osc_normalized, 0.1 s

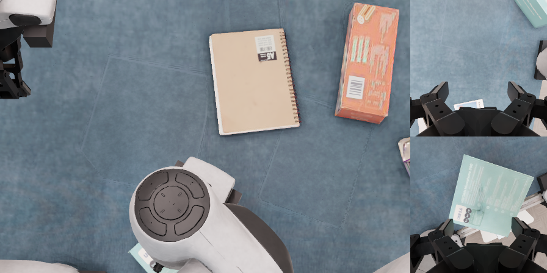R 89 21 205, -3 0 -100, -45 -89 1, 85. L 328 246 318, -1 -1 -100, -100 -2 1, 85. Camera 14 -13 1020, 29 1 -96, 3 -100 0

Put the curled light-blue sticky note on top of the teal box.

[0.000, 0.000, 0.000, -0.008, -0.003, 0.002, -1.00, 0.000, 0.000, 0.000, 0.000, 0.000, 0.000, -1.00]
